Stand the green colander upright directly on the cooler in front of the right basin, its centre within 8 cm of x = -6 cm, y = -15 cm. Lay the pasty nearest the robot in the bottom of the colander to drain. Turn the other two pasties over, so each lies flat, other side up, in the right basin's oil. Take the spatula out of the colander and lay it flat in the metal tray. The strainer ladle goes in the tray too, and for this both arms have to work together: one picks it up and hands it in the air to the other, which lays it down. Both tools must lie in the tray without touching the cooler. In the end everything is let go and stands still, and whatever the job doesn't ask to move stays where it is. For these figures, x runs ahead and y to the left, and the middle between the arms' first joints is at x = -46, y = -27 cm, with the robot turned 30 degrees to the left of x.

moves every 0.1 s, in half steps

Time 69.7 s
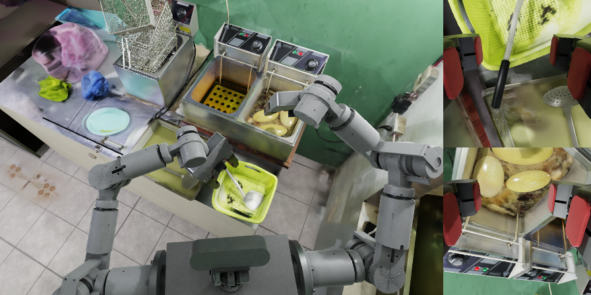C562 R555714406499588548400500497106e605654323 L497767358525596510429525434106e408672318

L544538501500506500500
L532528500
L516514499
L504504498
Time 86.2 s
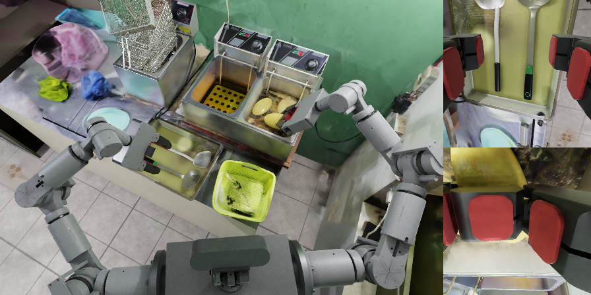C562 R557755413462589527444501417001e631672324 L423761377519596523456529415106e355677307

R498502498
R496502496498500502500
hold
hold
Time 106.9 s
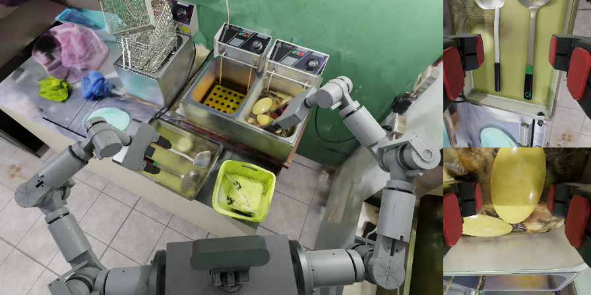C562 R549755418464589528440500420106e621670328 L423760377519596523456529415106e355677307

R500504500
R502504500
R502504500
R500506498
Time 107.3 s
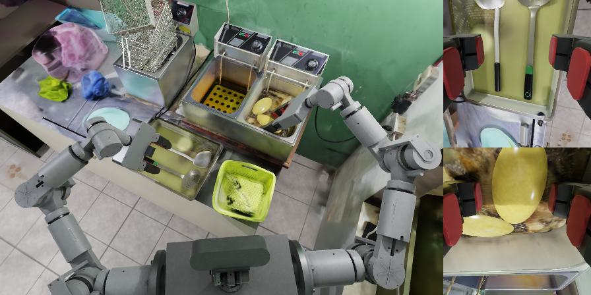C562 R549755418463589528439500421106e622670327 L423760377519596523456529415106e355677307

R500504500
R500500500500500500500
R500500500
R496508498
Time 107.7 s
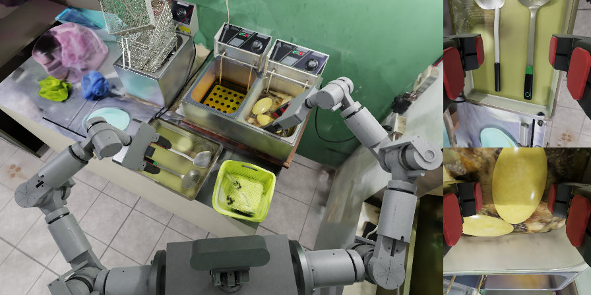C562 R549755418464589528439500421106e622670327 L423760377519596523456529415106e355677307

R498496500
R500486498
R500486498
R500494498
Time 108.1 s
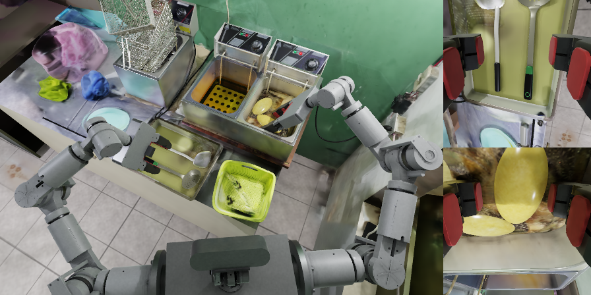C562 R550755418464589528439500421106e622670327 L423760377519596523456529415106e355677307

hold
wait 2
R500500502498498498500
R502500504
R500502504
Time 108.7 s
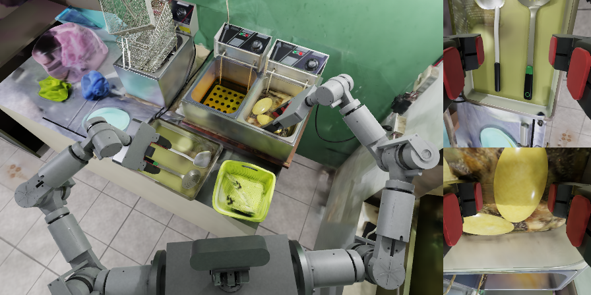C562 R550754418464589527440500420106e620669328 L423760377519596523456529415106e355677307

R502504502
R502504502
R500504500
hold
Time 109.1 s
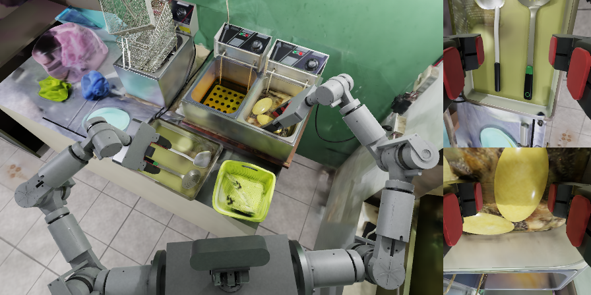C562 R550754418464589527440500420106e619669328 L423760377519596523456529415106e355677307

hold
hold
hold
R500504498
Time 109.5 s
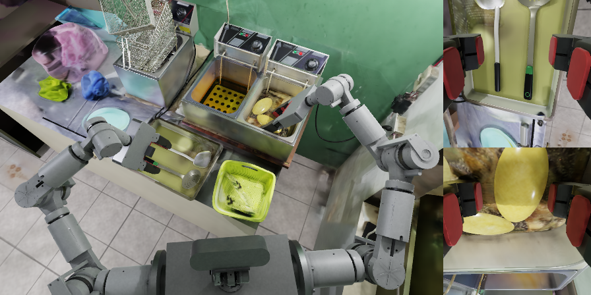C562 R550754418464589527440500420106e620669328 L423760377519596523456529415106e355677307

R498506496500504500500
R496506496
R498504500
R498504500500504500460
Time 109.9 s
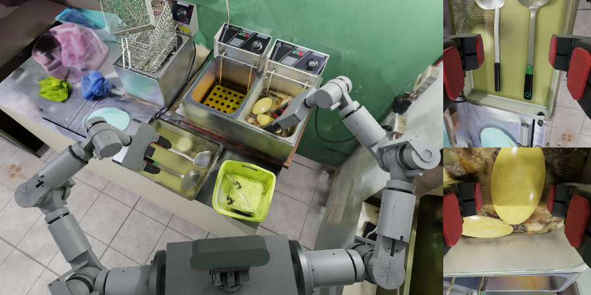C562 R549756417465589527438500421087e621670327 L423760377519596523456529415106e355677307

R500502500500508500460
R502502500500504500460
R498502500500500500460
R500504500500500500460
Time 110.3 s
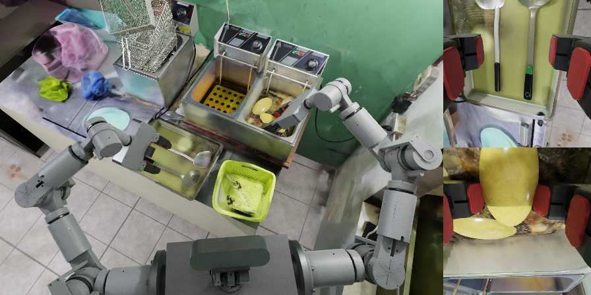C562 R550756418466589529436500423046e622669327 L423760377519596523456529415106e355677307

R500504500500500500460
R500502500500500500467
R500500500500500500467
R500494500500500500467
R500490500
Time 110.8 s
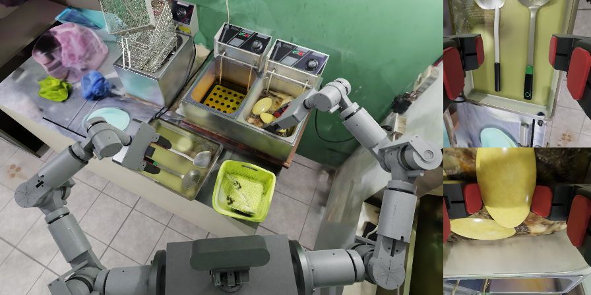C562 R550756418466589529436500423042e622670327 L423760377519596523456529415106e355677307

R500494500
hold
hold
hold
R500490500
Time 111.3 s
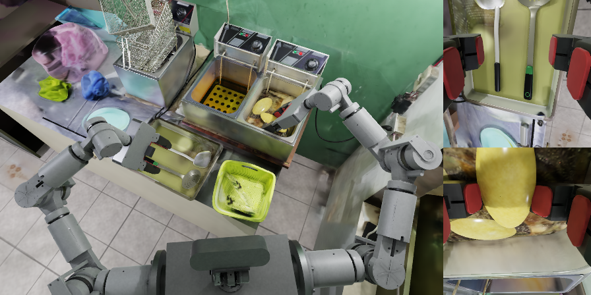C562 R550756418466590529436500424042e621669327 L423760377519596523456529415106e355677307

R500478500
R500468502
R500464502
R500470502
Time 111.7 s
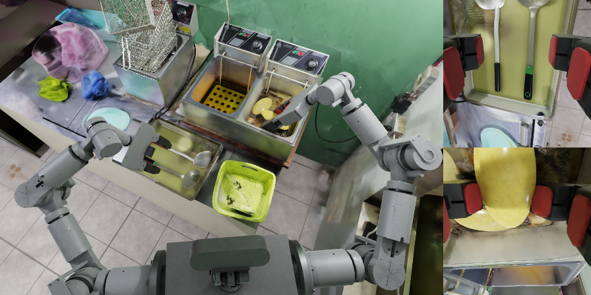C562 R550750418466590529436500424041e619667327 L423760377519596523456529415106e355677307

R498476500
R498488500
R500496500
hold
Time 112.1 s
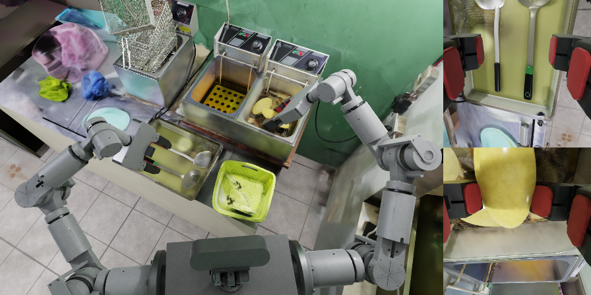C562 R550748418466590529436500424041e618665327 L423760377519596523456529415106e355677307

hold
R500480500502500500490
R498460498504502502490
R496428498508502503490
R498406496510502503490
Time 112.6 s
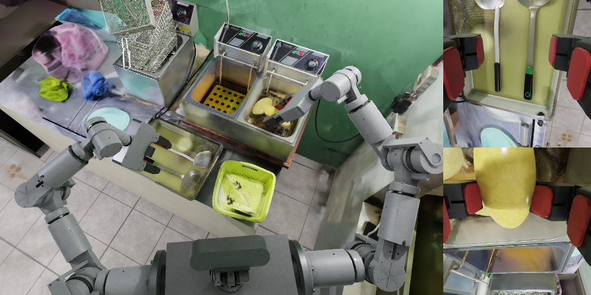C562 R549737418465588532435502424041e619661324 L423760377519596523456529415106e355677307

R489394479508502503490
R480394463506502502490
R459434419494500498490
R443476382482496493490
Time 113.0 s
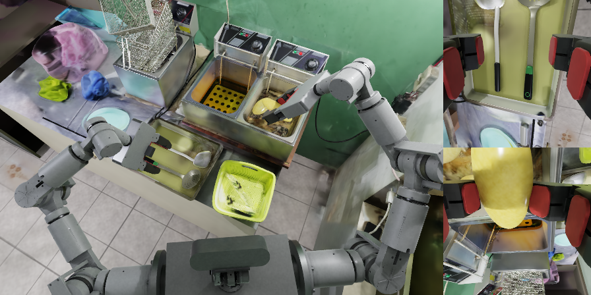C562 R544719406465588532434502425040e618652318 L423760377519596523456529415106e355677307

R434498368487496491490
R434502368492498494490
R434510372
R438514374498500498490e507456454
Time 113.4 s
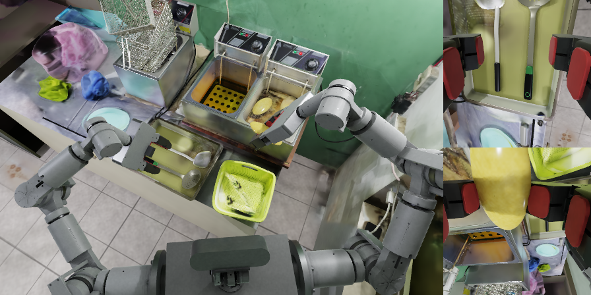C562 R530722377469592526436500424036e617646314 L423760377519596523456529415106e355677307

R442534378496500496472e495458460
R443552384496500496476
R452578405496498494500
R461600419496500496500
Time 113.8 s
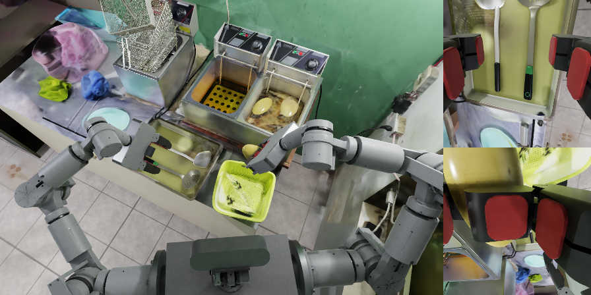C562 R519735355472593523435500424001e615641309 L423760377519596523456529415106e355677307

R472614444496500496500
R480624461496500496500
R486628473496500496500e465506516
R486630473496498496500e457508517
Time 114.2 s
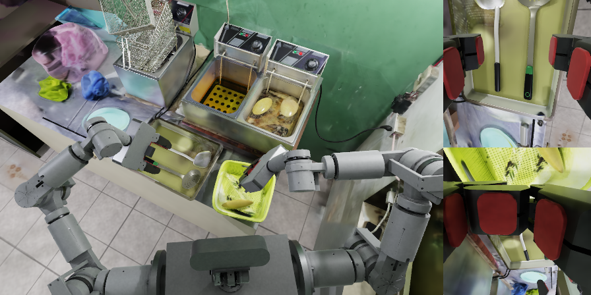C562 R515761348475594521435500424000e610642311 L423760377519596523456529415106e355677307

R489622481
R500500500
R500500500
R498518500
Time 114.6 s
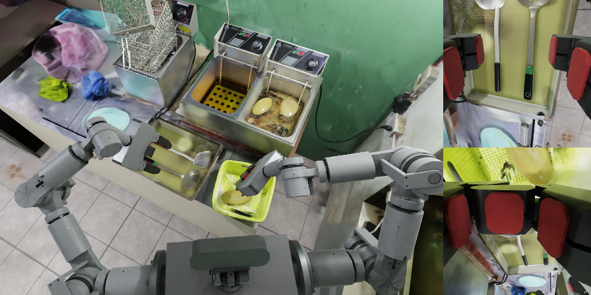C562 R514770346475595521436500423000e607643313 L423760377519596523456529415106e355677307

R501522492
hold
hold
hold
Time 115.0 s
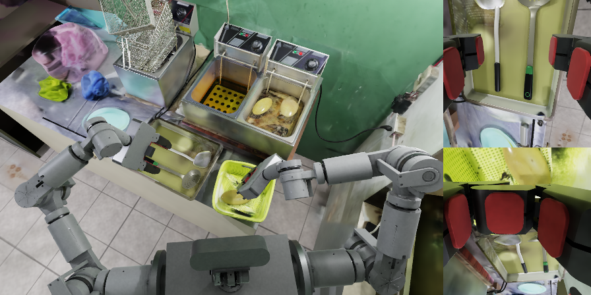C562 R515772345476595520436500423000e606644314 L423760377519596523456529415106e355677307

hold
R500506498500490498540
R498512498498480496540
R494518498498468494540
R492524494497458492540
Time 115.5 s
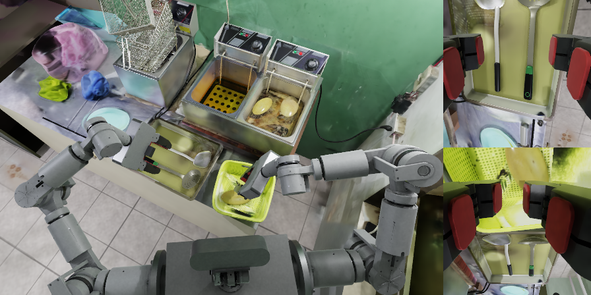C562 R513774346476596516452502413050e606648318 L423760377519596523456529415106e355677307

R494528494497454492540
R497530492496454494540
R498528494496456496531
R498524494498460498515
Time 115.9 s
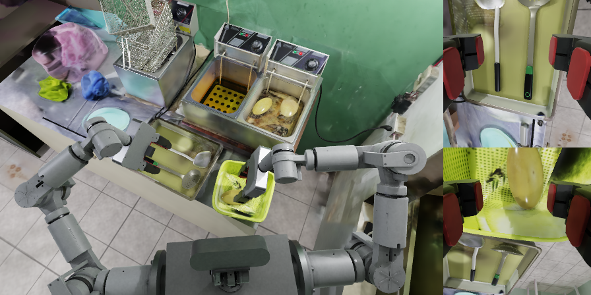C562 R513779345477597506483502401104e605656324 L423760377519596523456529415106e355677307

R498518494498470498500e495520514
R498514496498480498500
R500506498498492500500
hold
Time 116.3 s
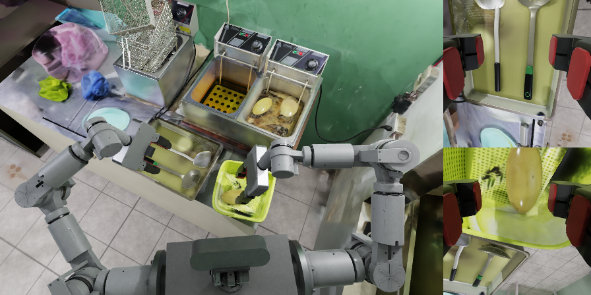C562 R513781344477597502495501400105e604659326 L423760377519596523456529415106e355677307

hold
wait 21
R488506505514496499500
R475510510526492498500
R463514514538488496500
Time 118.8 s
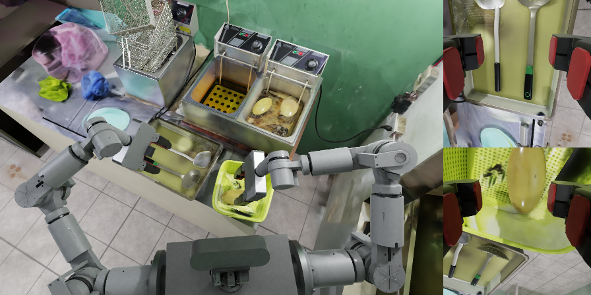C562 R510784345478597513498513401106e600656324 L423760377519596523456529415106e355677307

R451516519548486497500
R463522512536488496500
R478528507520492497500
R490528503508498499500
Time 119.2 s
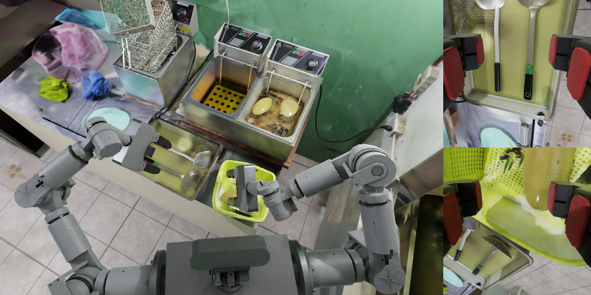C562 R503788348478592532505534406106e587650319 L423760377519596523456529415106e355677307

R498526500
R508516506
R515504513
R521500517
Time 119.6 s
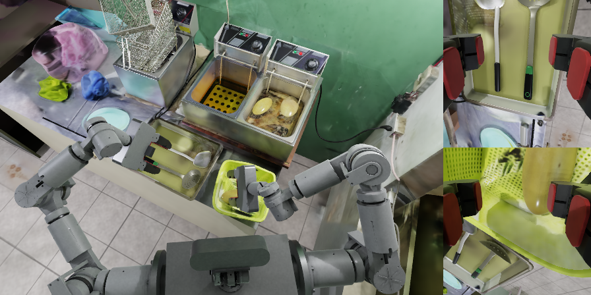C562 R505791349478592532505534406106e587651320 L423760377519596523456529415106e355677307

R525500520e533510512
R523500518e529510512
R519500515
R508484506
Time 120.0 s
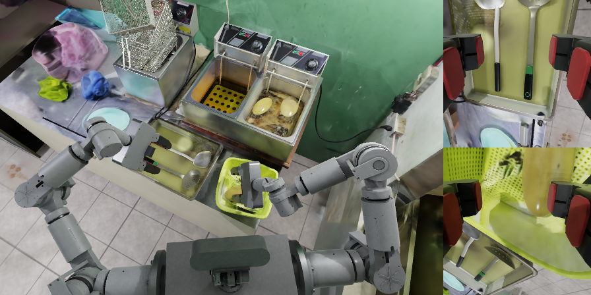C562 R509790352479592532505534406106e592653322 L423760377519596523456529415106e355677307

R498468498500498500500
R507480484482484497500
R518496475464474496500
R522508473460474497500
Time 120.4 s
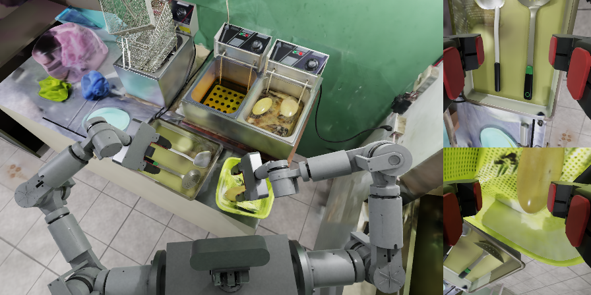C562 R511787350478596515519520404106e600656324 L423760377519596523456529415106e355677307

R522512471462474498500
R516510477470480498500
R511508483478486499500
R505504490490494499500
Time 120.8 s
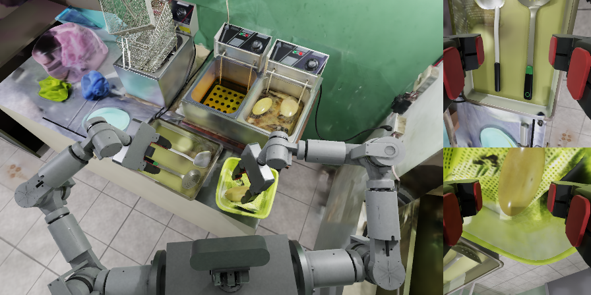C562 R514788346478597494531501405106e603666330 L423760377519596523456529415106e355677307

R500502496
hold
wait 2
R508506503500508502500
R516512505498518506500
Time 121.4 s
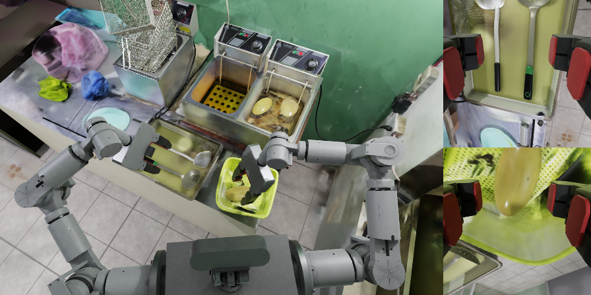C562 R515790345477597493528500404106e604667330 L423760377519596523456529415106e355677307

R521520509497524508500
R523526514499526508500
R514530507500514504500
R504532504
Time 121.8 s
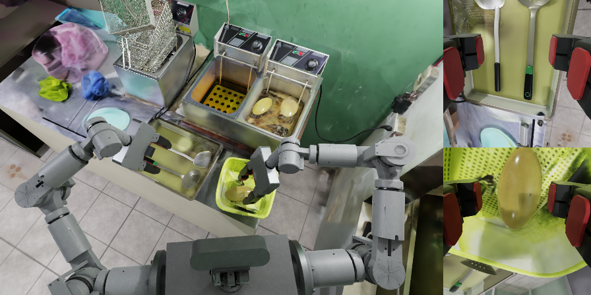C562 R519795347473596496514500401106e612668329 L423760377519596523456529415106e355677307

R498530500
R500526498
R500520500
R500514500
